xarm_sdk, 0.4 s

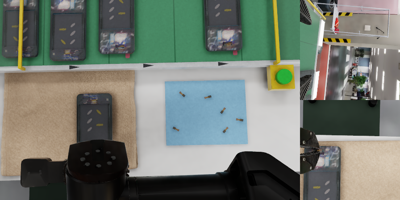R 290 -57 48, 0 18 -98, 100 2 0, 4. L 497 362 165, 100 9 -4, 9 -99 8, 95. Camera 341 -201 840, 12 2 -99, -2 -100 -3
right.set_servo_cartesian([289.9, -56.9, 48.5, 179.9, -10.4, 91.0])
right.set_gripper_position(34)
left.set_servo_cartesian([496.7, 361.5, 164.8, 116.2, -85.2, 69.0])
left.set_gripper_position(850)

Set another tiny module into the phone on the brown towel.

right.set_servo_cartesian([293.5, -57.1, 47.2, 179.8, -10.0, 90.3])
right.set_gripper_position(0)
